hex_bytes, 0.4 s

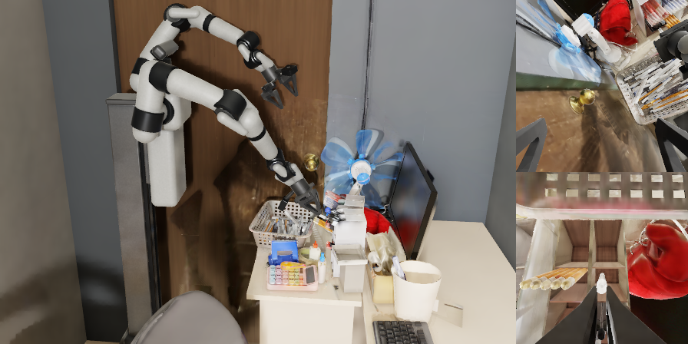R 211 773 1712, 59 80 -15, 24 0 97, 7. L 108 417 1895, 56 83 -7, -60 34 -72, 89. Camera 909, 0 34 94, 100 0 0

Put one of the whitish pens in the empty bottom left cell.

7A97F78767FA82280BC1980080080080080080001E
